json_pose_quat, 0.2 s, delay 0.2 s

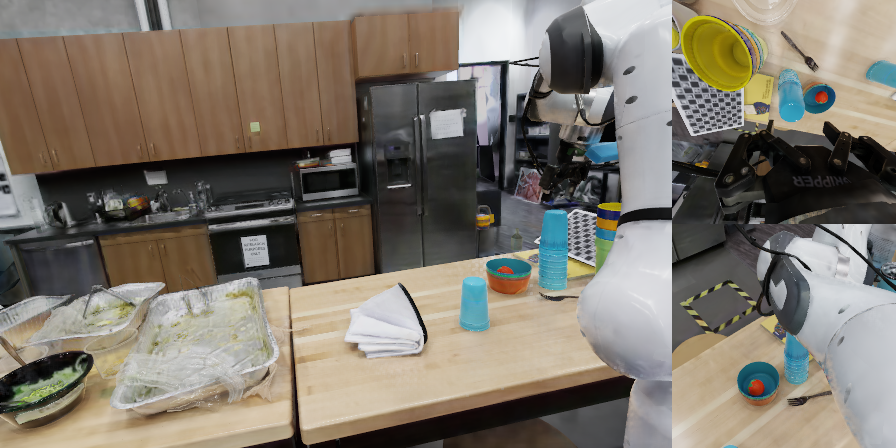R 554 -387 260, 27 3 -96, -12 99 -1, 88. Camera -206 426 506, 94 -23 -26, -26 -96 -10
{"arm": {"position": [0.554, -0.387, 0.260], "rotation": [0.138, -0.061, 0.989, 0.005], "gripper": 0.088}}

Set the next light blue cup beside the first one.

{"arm": {"position": [0.557, -0.394, 0.258], "rotation": [0.130, -0.060, 0.990, 0.008]}}
